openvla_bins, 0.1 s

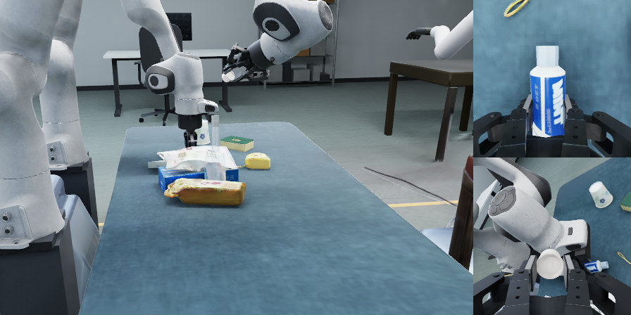R -9 -234 1253, -64 26 73, 73 51 46, 28. L -145 8 1448, 0 95 31, 20 30 -93, 27. Camera 477, 0 -95 -30

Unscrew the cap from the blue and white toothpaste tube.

128 128 128 128 128 128 37 128 128 128 128 128 128 35
